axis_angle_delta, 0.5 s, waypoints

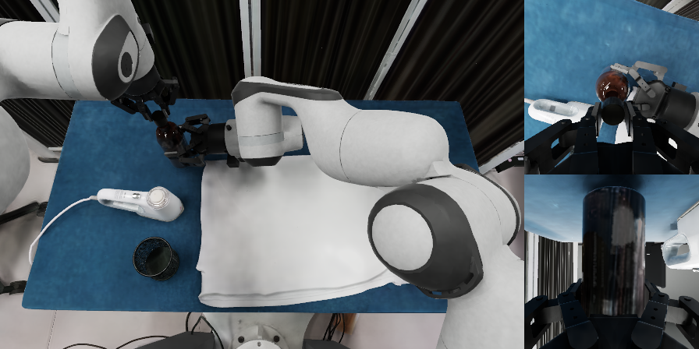R 564 248 110, -1 97 -25, -100 0 0, 60. L 563 247 254, 0 0 -100, 32 -95 0, 26. Camera 191 -2 857, 37 2 -93, 6 -100 0

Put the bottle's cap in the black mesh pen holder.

right position: 0.0 0.1 -1.7; rotation: 0.62 -0.24 -0.75 0.3; gripper: 2.1
left position: -6.8 0.2 -1.3; rotation: -0.07 0.05 -1.00 18.6; gripper: 0.0
